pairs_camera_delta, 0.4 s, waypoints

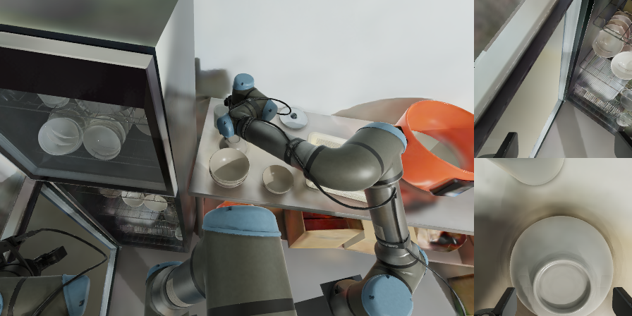R -10 -96 1124, -11 56 82, 96 -14 22, 88. L -543 282 671, -38 9 92, 83 -40 39, 88. Camera 939, 10 -56 -82

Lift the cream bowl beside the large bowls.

R: position x=-2 y=+8 z=+11 rotation rx=-0.1 ry=+0.0 rz=+0.0 grip=-40 | L: position x=+0 y=+0 z=+0 rotation rx=+0.0 ry=+0.1 rz=+0.0
